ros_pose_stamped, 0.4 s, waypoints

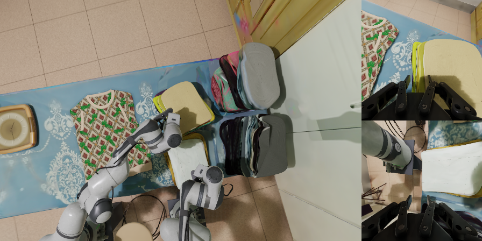R 203 -481 224, -24 -2 -97, 97 10 -24, 50. L 602 -300 142, 44 6 -90, 37 -92 12, 56. Camera 448 -352 1437, 10 -2 -100, -16 -99 0
right_pose: {position: {x: 0.2032, y: -0.4810, z: 0.2237}, orientation: {x: -0.666, y: -0.736, z: 0.090, w: 0.081}}
right_gripper: {position: 0.0496}
left_pose: {position: {x: 0.6020, y: -0.3002, z: 0.1419}, orientation: {x: 0.953, y: 0.200, z: 0.226, w: 0.014}}
left_gripper: {position: 0.0557}

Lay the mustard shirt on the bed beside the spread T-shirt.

right_pose: {position: {x: 0.2033, y: -0.4810, z: 0.2237}, orientation: {x: -0.666, y: -0.736, z: 0.090, w: 0.081}}
left_pose: {position: {x: 0.6034, y: -0.3046, z: 0.1332}, orientation: {x: 0.953, y: 0.200, z: 0.226, w: 0.014}}
left_gripper: {position: 0.0493}
